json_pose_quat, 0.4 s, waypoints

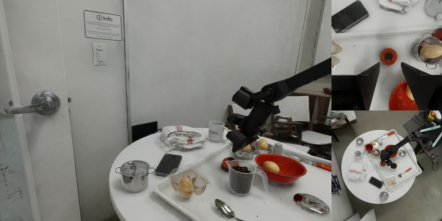R 526 14 102, 38 1 -92, 3 -100 0, 48. Camera 175 659 419, 75 -61 -25, -63 -78 2
{"arm": {"position": [0.526, 0.014, 0.102], "rotation": [0.003, -0.980, -0.014, -0.196], "gripper": 0.048}}

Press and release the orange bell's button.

{"arm": {"position": [0.534, 0.014, 0.090], "rotation": [0.002, -0.981, -0.014, -0.196], "gripper": 0.039}}
